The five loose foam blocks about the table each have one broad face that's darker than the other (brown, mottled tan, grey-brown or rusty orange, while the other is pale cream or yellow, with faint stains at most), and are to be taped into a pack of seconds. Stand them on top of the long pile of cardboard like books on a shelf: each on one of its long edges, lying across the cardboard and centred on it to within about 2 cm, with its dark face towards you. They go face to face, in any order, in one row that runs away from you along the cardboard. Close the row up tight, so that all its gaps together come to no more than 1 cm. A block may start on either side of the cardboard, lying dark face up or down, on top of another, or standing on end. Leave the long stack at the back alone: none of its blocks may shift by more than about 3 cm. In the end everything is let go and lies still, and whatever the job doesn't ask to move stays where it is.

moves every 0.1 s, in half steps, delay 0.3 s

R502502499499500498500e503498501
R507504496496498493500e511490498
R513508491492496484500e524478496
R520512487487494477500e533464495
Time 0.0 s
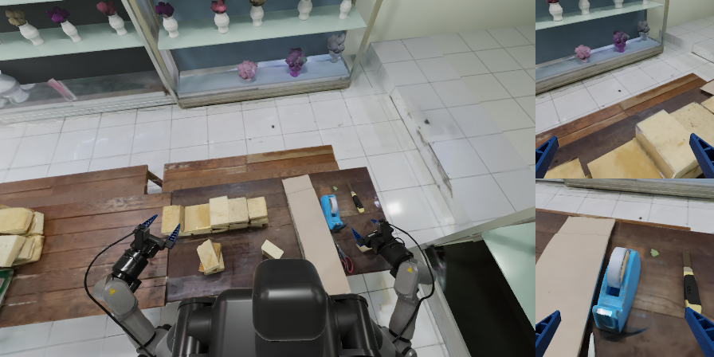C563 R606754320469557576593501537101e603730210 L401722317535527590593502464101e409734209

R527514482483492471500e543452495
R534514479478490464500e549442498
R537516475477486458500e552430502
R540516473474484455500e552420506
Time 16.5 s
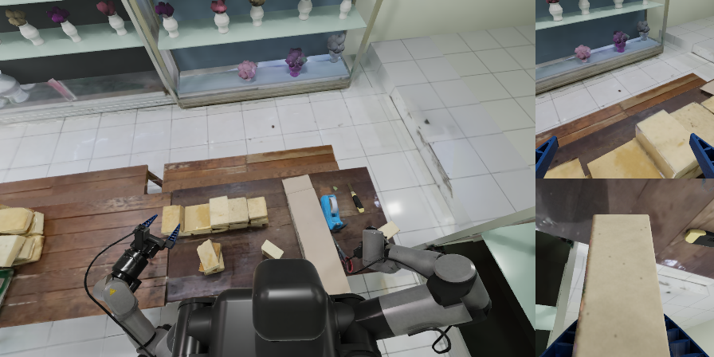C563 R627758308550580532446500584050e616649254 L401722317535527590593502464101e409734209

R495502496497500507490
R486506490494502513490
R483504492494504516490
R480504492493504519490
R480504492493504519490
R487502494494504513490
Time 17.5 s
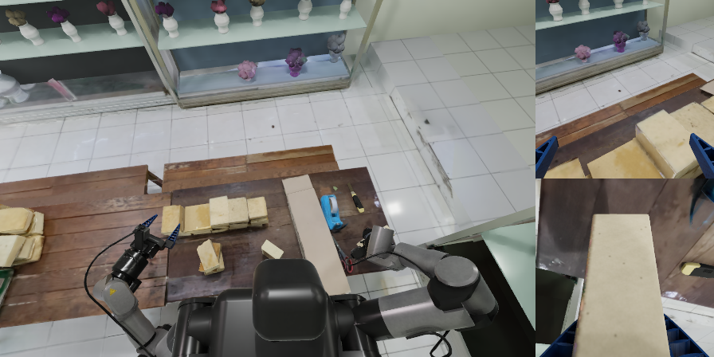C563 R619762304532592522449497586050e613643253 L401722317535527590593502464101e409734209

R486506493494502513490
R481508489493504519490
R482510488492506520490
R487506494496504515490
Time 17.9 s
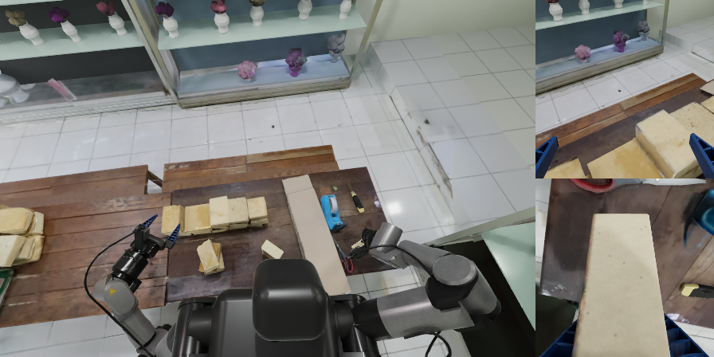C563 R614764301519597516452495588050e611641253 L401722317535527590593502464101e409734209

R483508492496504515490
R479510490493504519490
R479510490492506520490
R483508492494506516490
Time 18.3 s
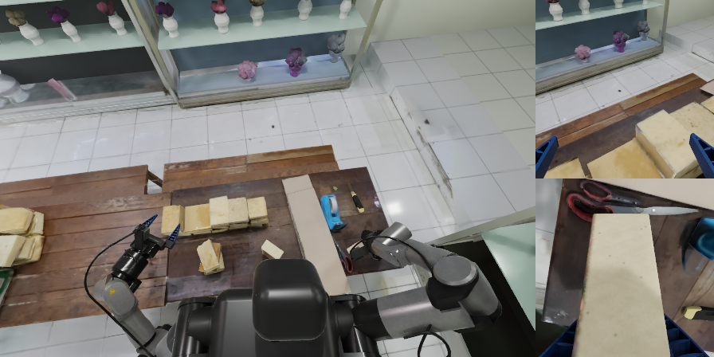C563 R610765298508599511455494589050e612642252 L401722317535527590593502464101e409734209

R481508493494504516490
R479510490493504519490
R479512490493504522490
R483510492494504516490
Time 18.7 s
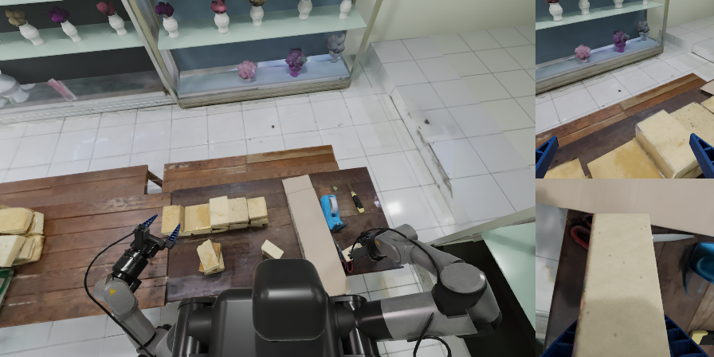C563 R605767295493600504458494591050e617648248 L401722317535527590593502464101e409734209

R481510493494506516490
R479510490493504519490
R479510490492504520490
R482510491492504517490
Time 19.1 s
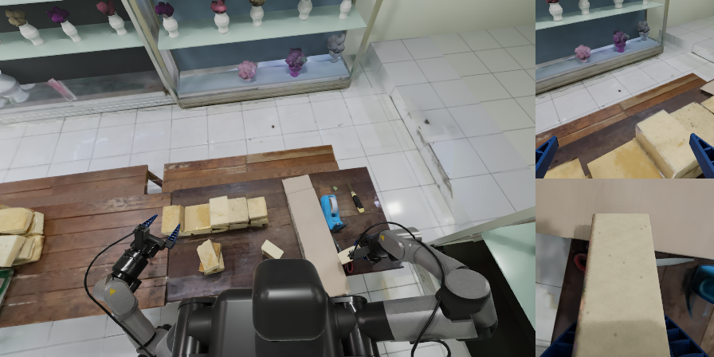C563 R600769293480598499462493592050e621654246 L401722317535527590593502464101e409734209

R479510495495504518490
R478510493493504519490
R477512491493506519490
R479510495494504516490
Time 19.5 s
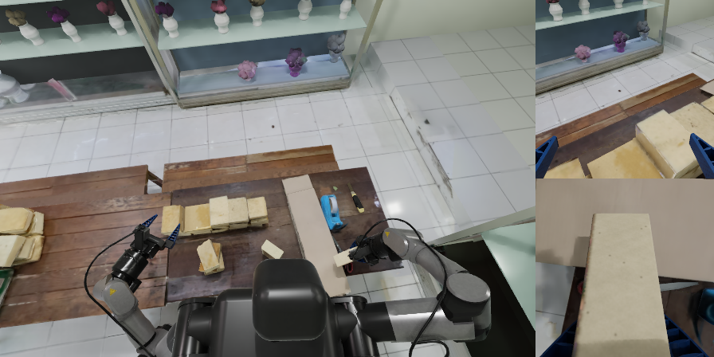C563 R597771290468595494464494593050e624661244 L401722317535527590593502464101e409734209

R482512491492504517490
R478512493493504519490
R477512491493504519490
R478510493495504518490
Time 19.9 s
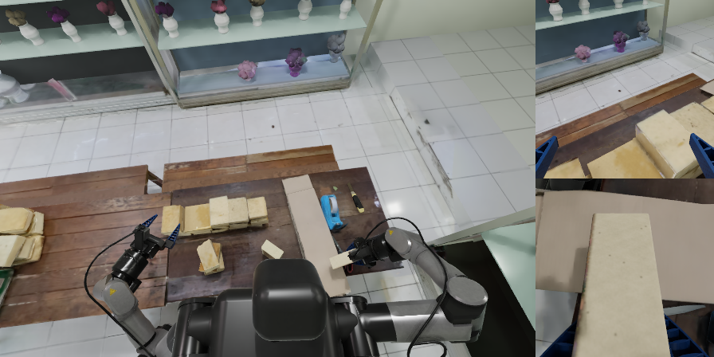C563 R592774287456589490468495594050e626669243 L401722317535527590593502464101e409734209

R479510495495506518490
R481512493494504516490
R483512492493504514490
R483510492494504513490
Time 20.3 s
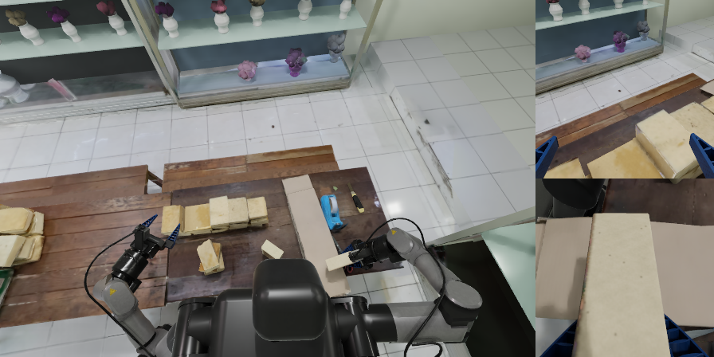C563 R587776285445582487471495596050e627678241 L401722317535527590593502464101e409734209

R486508493494502513490
R492506496496502508490
R493506500497502507490
R491506497497502509490
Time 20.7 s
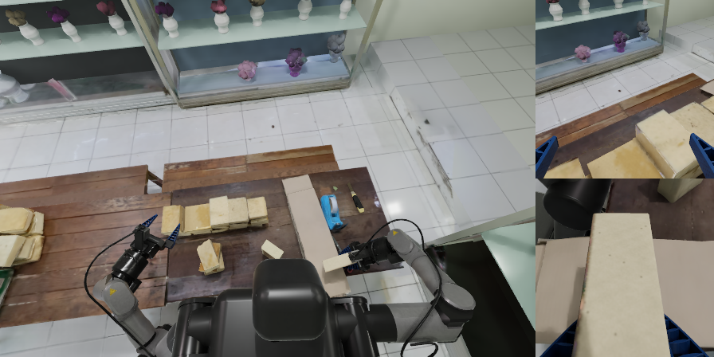C563 R584778283436575484473497596050e628685240 L401722317535527590593502464101e409734209

R489508495497502509490
R491508494497502507490
R492506496497502507490
R492504496497502507490
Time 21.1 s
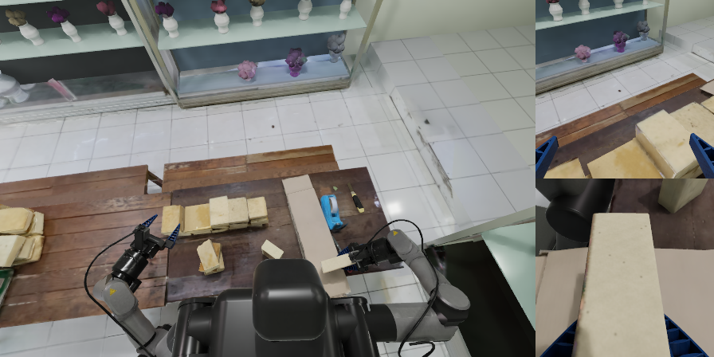C563 R582779282432571483474498597050e627690240 L401722317535527590593502464101e409734209

R492504496497502507490
R492506496497502507490
R493506497497502507490e497506509
R493504497497502507490e498500511
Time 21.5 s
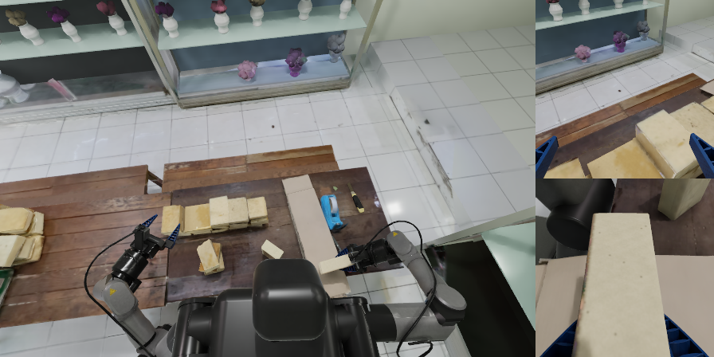C563 R580780281429568483475499597050e627693240 L401722317535527590593502464101e409734209

R496506498498502504490
R496506498499502506490
R493504497497502507490
R492506496497502507490
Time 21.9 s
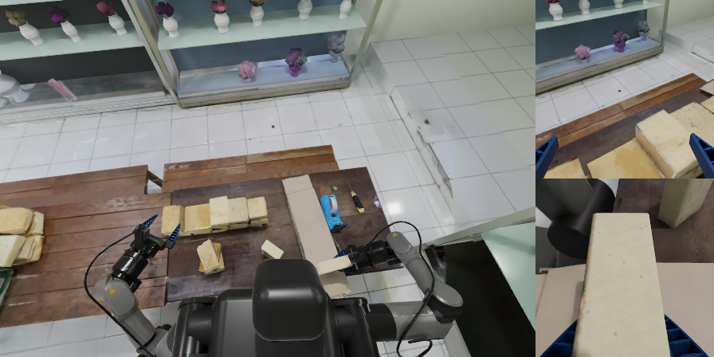C563 R579781281425564482476499597050e626695241 L401722317535527590593502464101e409734209

R492506496497502507490
R496504498
Re500496507
hold
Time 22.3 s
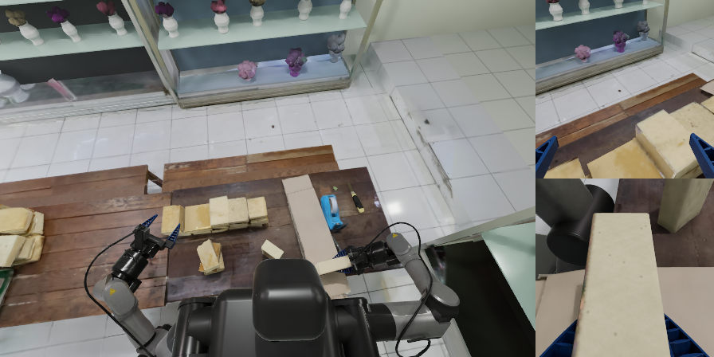C563 R577782280422560482477500597050e626697241 L401722317535527590593502464101e409734209

hold
hold
hold
hold
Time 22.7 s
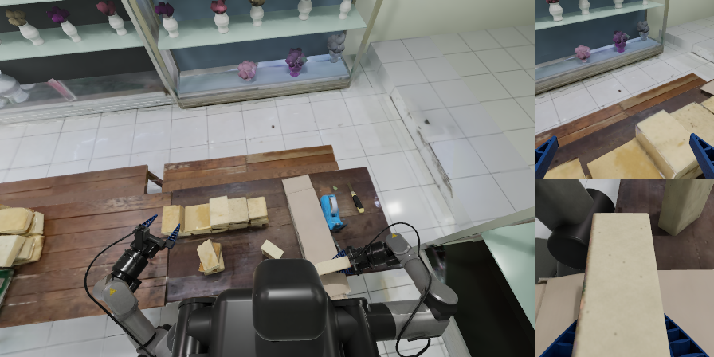C563 R577782280422560482477500597050e626697242 L401722317535527590593502464101e409734209

L505502504e499500503
L519504511500506500500e498504511
L542508523501514497500e497506524
L563512533501522497500e495508535
L584516540501528497500e494510545
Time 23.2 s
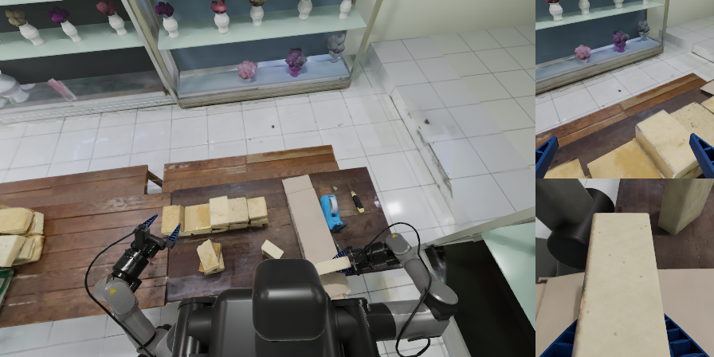C563 R577782280422560482478500597050e626697242 L403722318536527589593502462101e409735211

L604516544501532497500e495510554
L623516543499538498500e495508564
L638516540500542500500e496506573
L651516531499546503500e497504579
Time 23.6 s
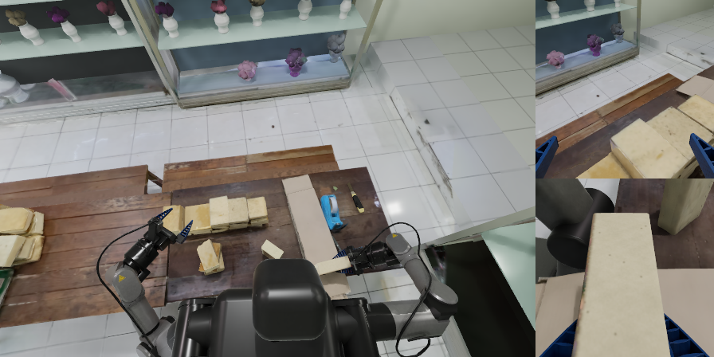C563 R577782280422560482478500597050e626697242 L419726325552526581584500446101e408736219

L660518520500550507500e500500582
L664518508502554511500e501494588
L661522493501556512500e504490589
L656526477501556516500e509484588
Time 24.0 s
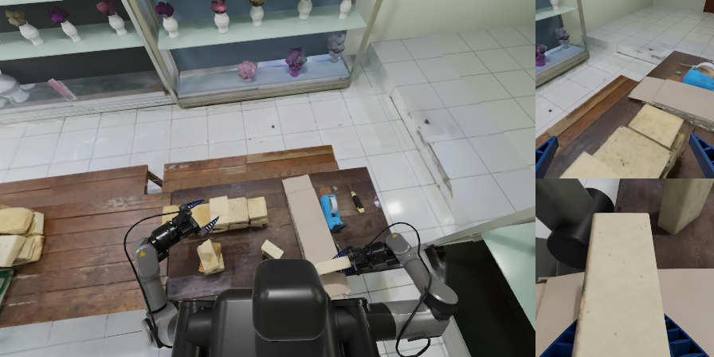C563 R577782280422560482478500597050e626697242 L449729332575528560562501422101e408737234

L647532464502554521500e509480585
L632540452502554525500e512474583
L614548443503554527500e513468580
L594554439503552529500e514464575
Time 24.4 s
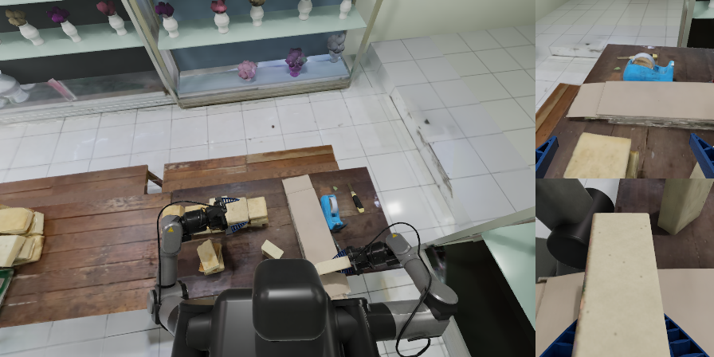C563 R577782280422560482478500597050e626697242 L482735328589537527526507404101e409734251

L571562438504548531500e516462571
L549564441505544533500e516460564
L526566446505540535500e517458558
L510564454506538534500e517458554
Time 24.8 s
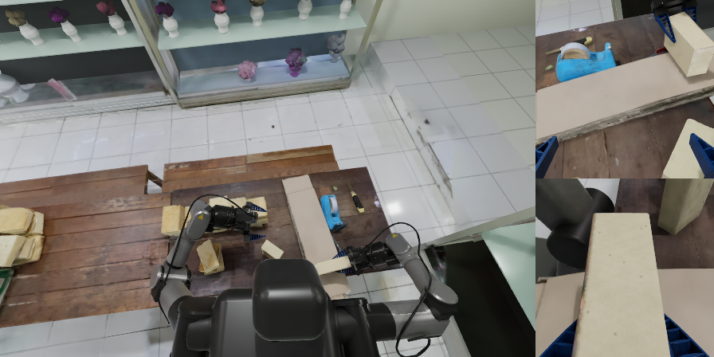C563 R577782280422560482478500597050e626697242 L502746315584554495487511401101e412728266

L496560462505534533500e514460546
L484556470504528531500e514462539
L477548480506524527500e511466531
L474540486504520524500e508470526
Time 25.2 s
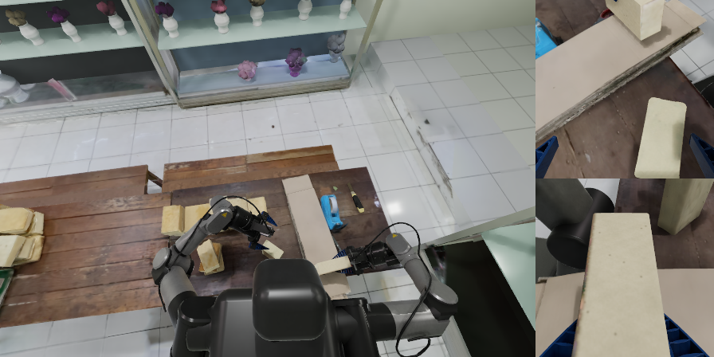C563 R577782280422560482478500597050e626697242 L505761304562575475456506410101e415719278

L474532491503514519500e506476520
L479522495503510515500e503482512
L486514497501506509500e503488508
L494506502e501494504
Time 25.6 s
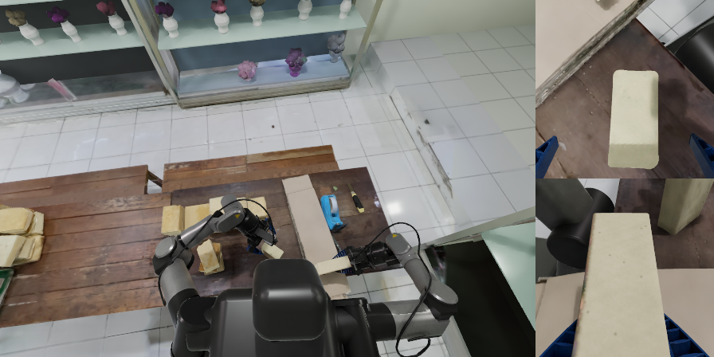C563 R577782280422560482478500597050e626697242 L500768301546584470445501417101e417714283

L498502501
hold
hold
hold
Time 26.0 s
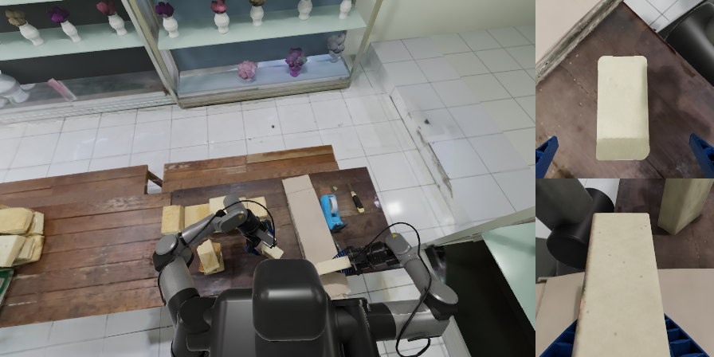C563 R577782280422560482478500597050e626697242 L499770300543585470443500418101e418712284

R499508498 L505506497500502500491
R495514496 L512514492500502500491
R492518496 L515522490500502500486
R492518496 L514526488500500500490e498480508
R495520496 L514526488500500500494e496474512
R495518496 L506524491
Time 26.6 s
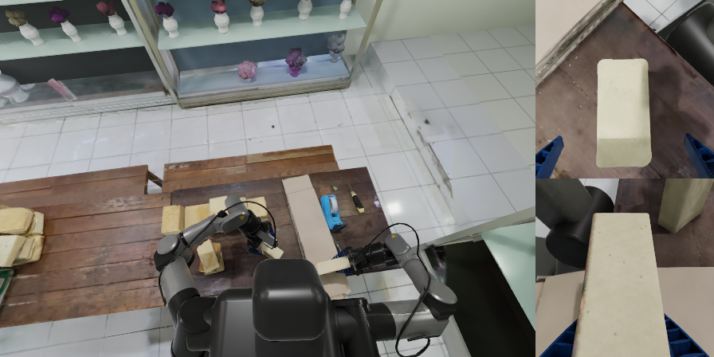C563 R577784279422560482478500597050e625698242 L501772299543585470442500418089e418712285

R495512496 L507514493
R496508498 L510516493
R496510498e499498510 L512524492e506494506
R496510498e499498513 L512528489e507494507
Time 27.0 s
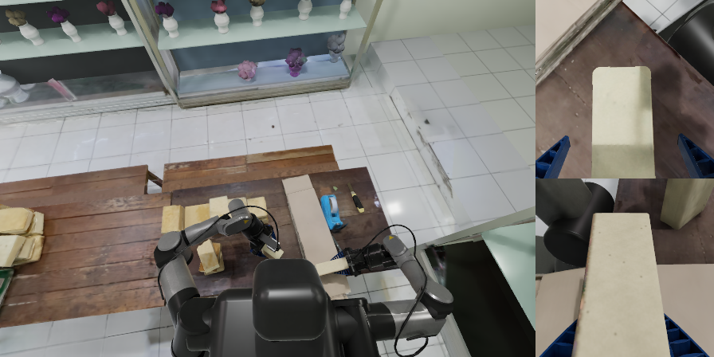C563 R576787279422560482478500598050e625701242 L503776297543585470442500418083e419710286

R498510497 L509526492
R499506498 L508516494
R499502498500500500514 L507516493
R499500498500498500510 L510520493
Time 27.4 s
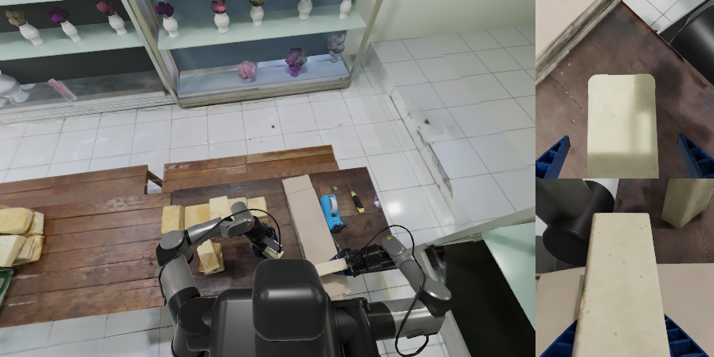C563 R575789279422560482478500598050e625701243 L506781296543585470442500418083e420711286

R499500498500498500508 L507516493500500500460
L502506496500500500460
L499502498500500500460
L499502498500500500460
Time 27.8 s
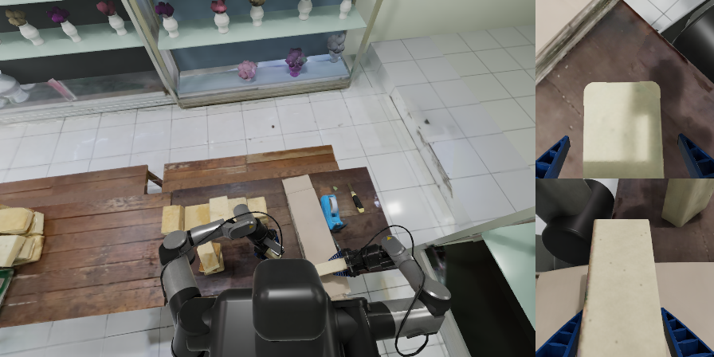C563 R575789279422560482477500597060e624701244 L507784295543585470442500418059e421712286

L500502500500500500460
L500502500500500500460
L500502500500500500460
R506490501
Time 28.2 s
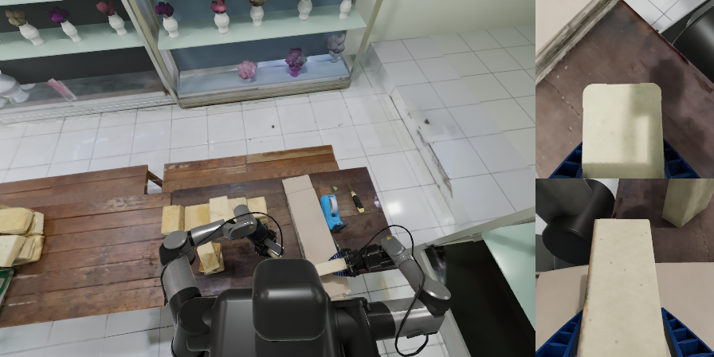C563 R575789279422560482477500597060e624701244 L507784295543585470442500418047e422712286

R511480502
R511480505
R511480505 Le501490504
R511478505 Le499490506
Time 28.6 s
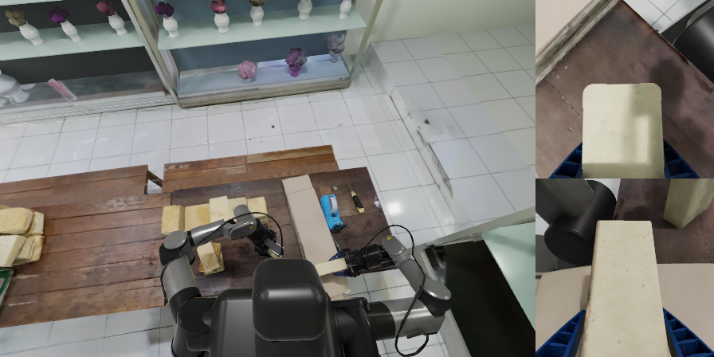C563 R576787278422560481477500597060e625700244 L507784295543585470442500418047e422712286

R512478504
R512480504
R509482503e503476508
R509482506e503476508
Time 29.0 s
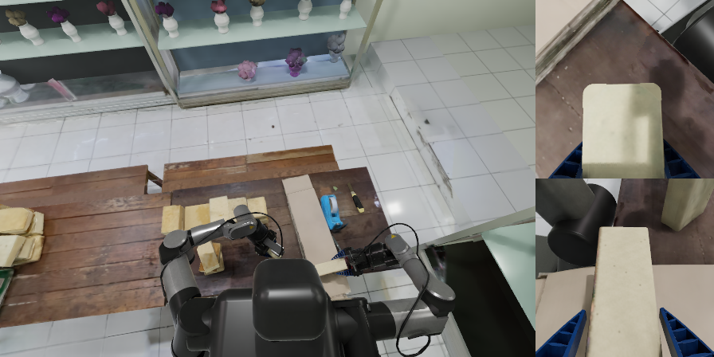C563 R578783279422560481477500597060e626697244 L507784295543585470442500418048e422711287

R509486503
R505490504
R507484503 L499490498
R512476504 L497478499
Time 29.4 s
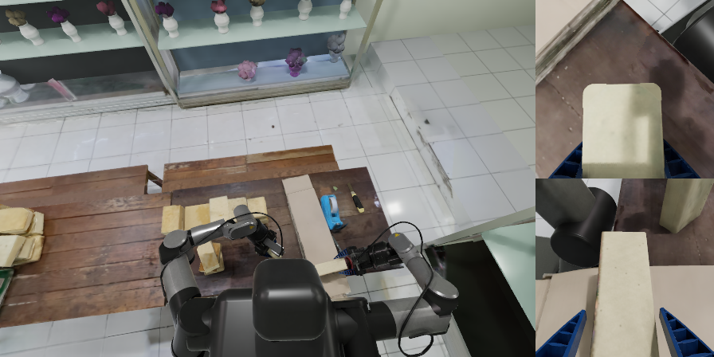C563 R580780279422560481477500597060e626693244 L507784295543585470442500418048e421711287

R511480505 L498478501
R505490504 L502482503
R501496502 L503486501
L501484502
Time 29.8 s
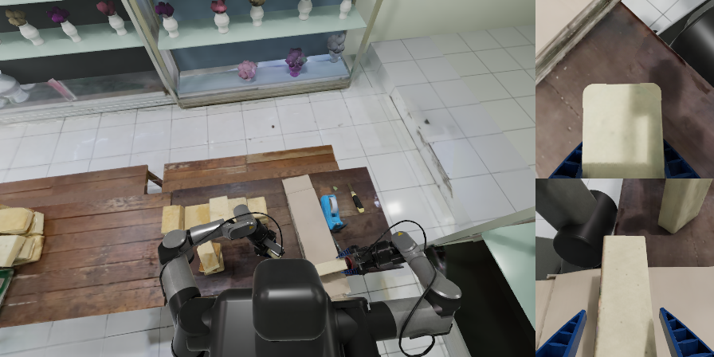C563 R582777280422560481477500597060e626691244 L507782295543585470442500418048e421710287

L500484500
L501484502
L501486502
Re498490508 L501488502
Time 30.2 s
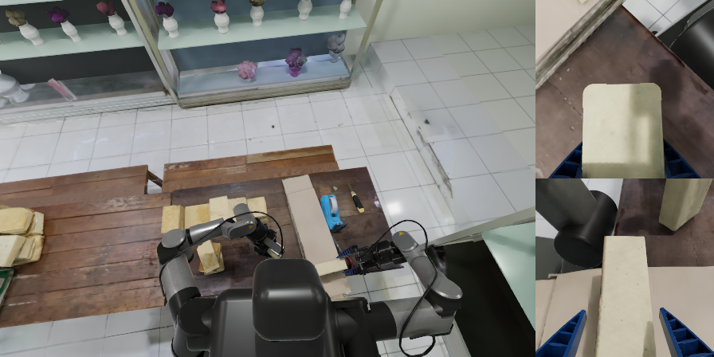C563 R582777280422560481477500597060e627690244 L507780295543585470442500418048e421709287

Re499490510 L500492500e499484506
L500494500e499486506
L498496501
L500496500
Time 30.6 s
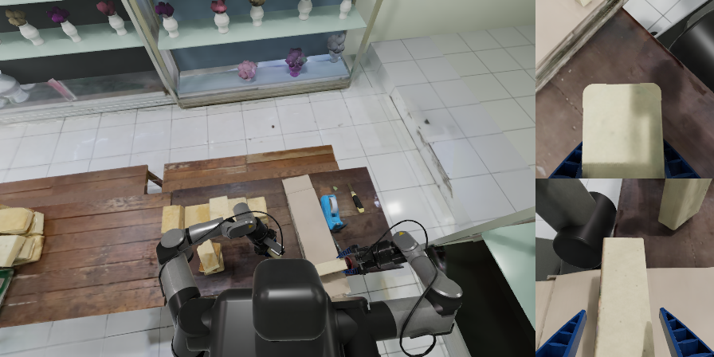C563 R582776280422560481477500597060e627690245 L507778295543585470443500418048e420708288

L500496500
L501496502
hold
hold
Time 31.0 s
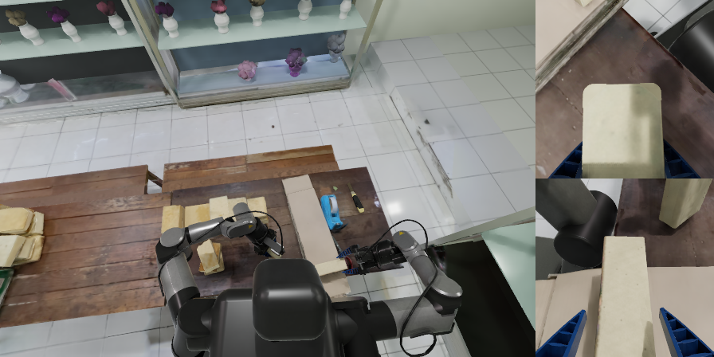C563 R582777280422560482477500597060e627689245 L507778295543585470442500418048e420707288

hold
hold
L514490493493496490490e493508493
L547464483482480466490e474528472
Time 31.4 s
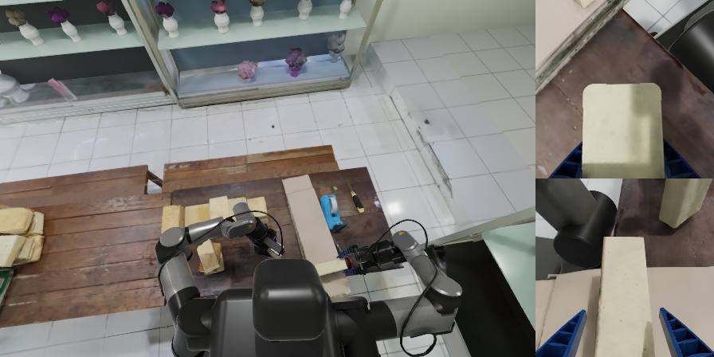C563 R582776280422560482477500597060e627689245 L507778295543585470442500418048e419708287

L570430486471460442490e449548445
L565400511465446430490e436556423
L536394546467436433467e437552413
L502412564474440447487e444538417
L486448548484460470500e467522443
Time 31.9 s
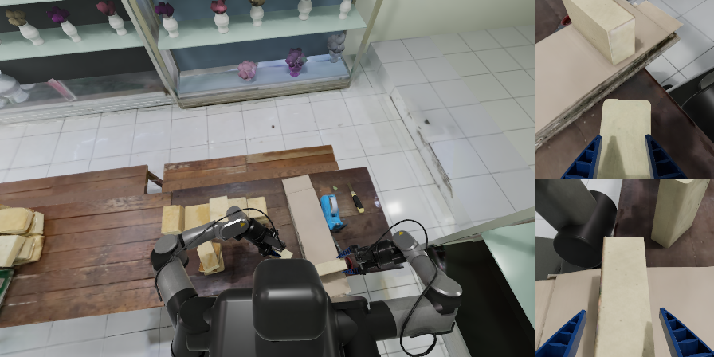C563 R582776280422560482477500597060e627689245 L520763294578556472465502407014e413714279

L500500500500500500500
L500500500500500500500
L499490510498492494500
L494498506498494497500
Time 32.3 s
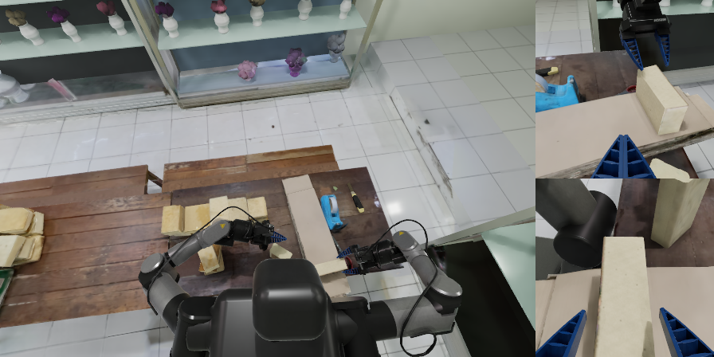C563 R582776280422560482477500597060e627689245 L520752302593535489489497401000e405719268

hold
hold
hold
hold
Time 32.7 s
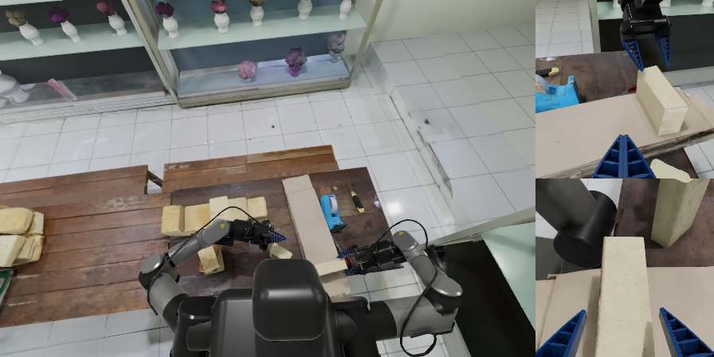C563 R582776280422560482477500597060e627689245 L520751303594533492492496400000e405719268

L499504498501504504514
L499506498504506509507
L496510498508512519513
L494512494510518525508
L493512497512522528520
L492516498513522530515
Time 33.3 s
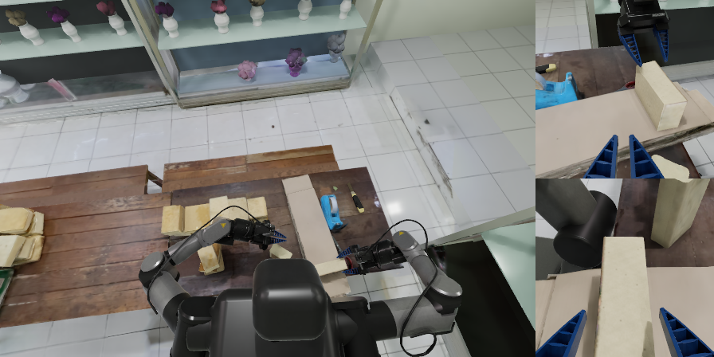C563 R582776280422560482477500597060e627689245 L520752302591539488488497401011e406716271

L491520497516524530523
L488524493514524532516
L483532490513522530522
L479540487513524530515
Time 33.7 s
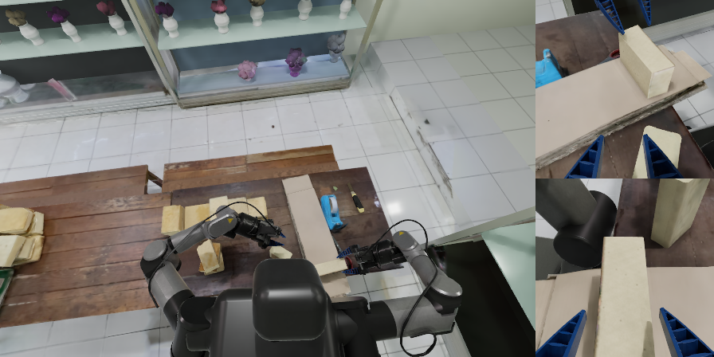C563 R582776280422560482477500597060e627689245 L518756301578559478472502404037e410709280

L476546485512524533522
L476546485513522530515
L484548484511518524516
L493548483509514520509
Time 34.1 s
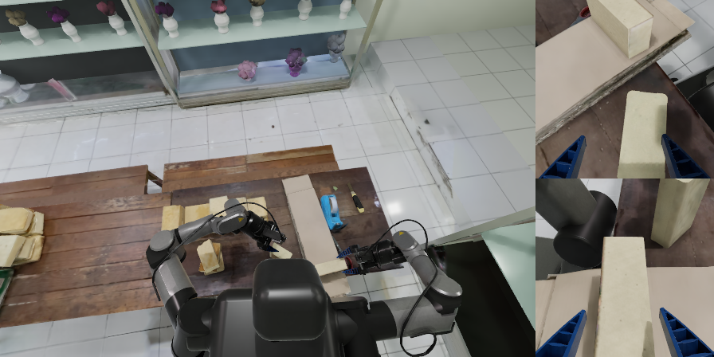C563 R582776280422560482477500597060e627689245 L513764299558577473456502410066e416704287

L508550480503510512506
L519552482502504506500
L522552483
L520544484
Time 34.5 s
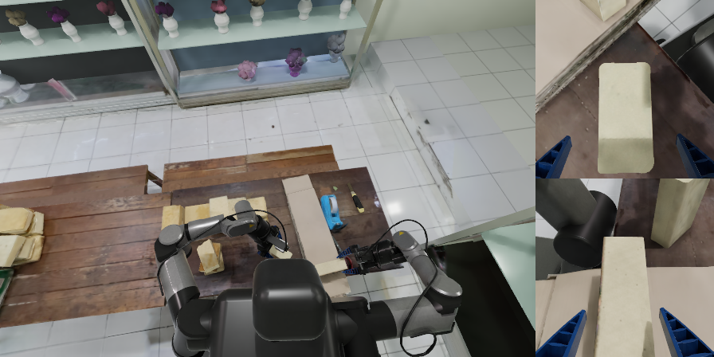C563 R582776280422560482477500597060e627689245 L512774295544585472447500415082e422704290

L512528489
L508520494
L508518497
L505512497500500500460
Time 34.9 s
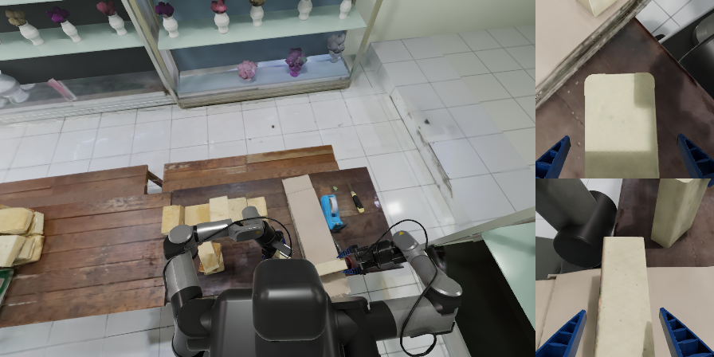C563 R582776280422560482477500597060e627689245 L515782292543586473447500415082e426708291

L502506499500500500460
L500504500500500500460
L500502500500502500460
L500502500500500500460
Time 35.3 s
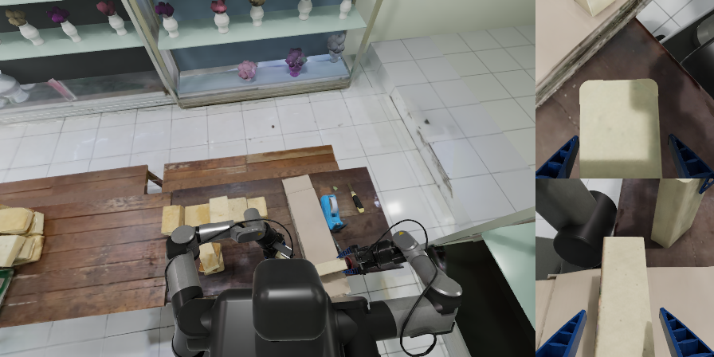C563 R582776280422560482477500597060e627689245 L516784292543586473447500415049e427709290

L500502500500500500460
L499502498500500500460
hold
hold
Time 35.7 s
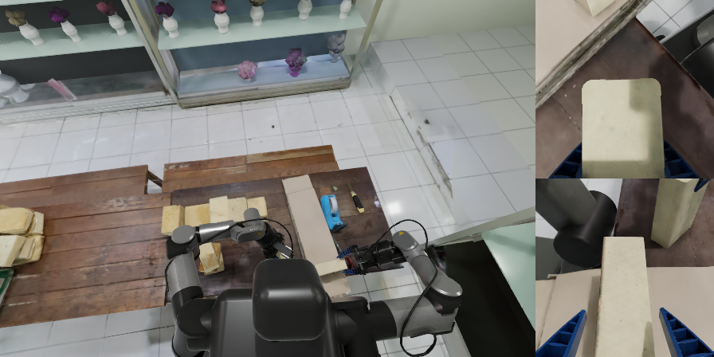C563 R582776280422560482477500597060e627689245 L516784292543586472447500415048e427709290

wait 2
L500488500
L500476500
L500466500
L501464502
L501478502
L501490502
